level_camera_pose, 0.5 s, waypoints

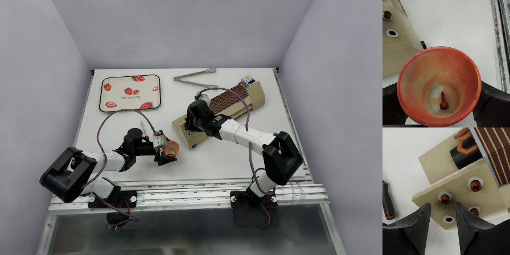R 15 834 499, -34 70 63, 94 33 13, 33. L -55 870 380, 96 23 15, 15 -1 -99, 66. Camera 958, 2 86 50, 100 -3 0
R504708375466570563594533513033 L486718345596523515515499401066

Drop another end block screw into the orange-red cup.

R504709376468570564594533511034 L487718345596523514515498401040
